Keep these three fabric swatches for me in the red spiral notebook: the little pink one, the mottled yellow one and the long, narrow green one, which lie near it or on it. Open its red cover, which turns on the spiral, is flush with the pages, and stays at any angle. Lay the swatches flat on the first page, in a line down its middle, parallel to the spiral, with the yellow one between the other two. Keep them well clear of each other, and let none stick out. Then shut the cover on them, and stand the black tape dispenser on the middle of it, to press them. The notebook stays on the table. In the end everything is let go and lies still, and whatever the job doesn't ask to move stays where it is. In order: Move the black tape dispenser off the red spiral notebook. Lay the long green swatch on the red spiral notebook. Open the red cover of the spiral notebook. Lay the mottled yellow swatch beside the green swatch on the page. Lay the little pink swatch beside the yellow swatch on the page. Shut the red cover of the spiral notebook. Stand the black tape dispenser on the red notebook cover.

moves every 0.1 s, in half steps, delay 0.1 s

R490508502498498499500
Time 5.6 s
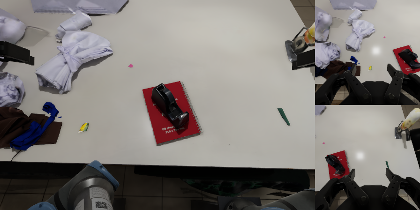C562 R596580320504589546600499494088 L410581327501588547600500498087

R480516506496496498500
R452538513492488498500
R434552518488484497500
R408574525484478497500
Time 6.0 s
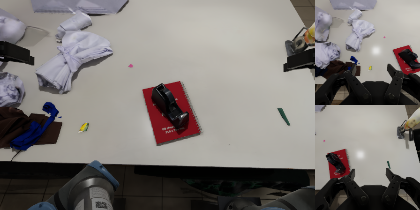C562 R591584321503590544600498499088 L410581327501588547600500498087

R396582528483476494500
R386592530482474496500
R383592528482472496500
R383594531480472495500
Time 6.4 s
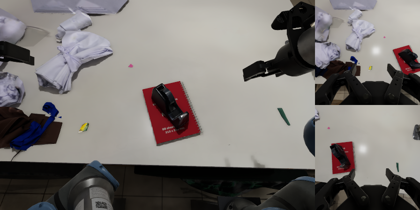C562 R572599326499594534599495515088 L410581327501588547600500498087

R382592530481472493500
R384592529481472493500
R383592528482472496500
R384592529480472495500
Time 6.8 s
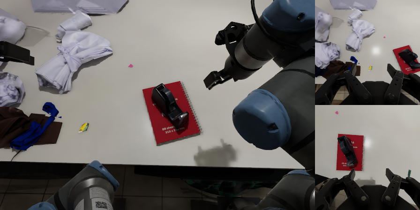C562 R548619332498598520594495535088 L410581327501588547600500498087

R383588533482472496500
R383588531480472495500
R383588531482472496500
R399578527484476497500
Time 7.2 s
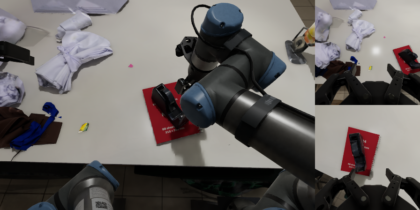C562 R527635338498600507586498551088 L410581327501588547600500498087

R412568522486480496500
R439546516490486498500
R457532511493490497500
R482514505
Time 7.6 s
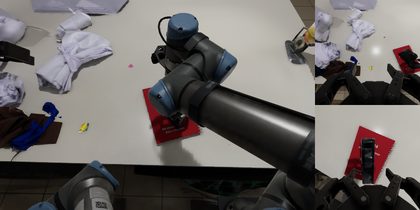C562 R514645341500600500580500560088 L410581327501588547600500498087

R490506502
hold
hold
R497512501500502500500
R497524501500504500500
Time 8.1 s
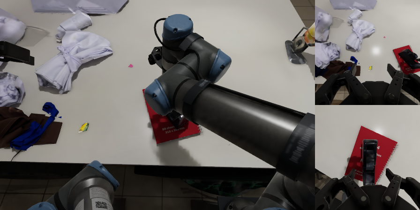C562 R513646341501600500580500561088 L410581327501588547600500498087

R497546501500506500500
R498556499
R498562499
R501560498
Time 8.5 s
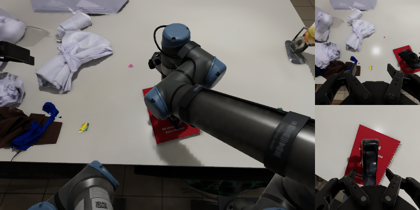C562 R513654342501600500581500558088 L410581327501588547600500498087

R501552498
R501542498
R500522500
R502510501
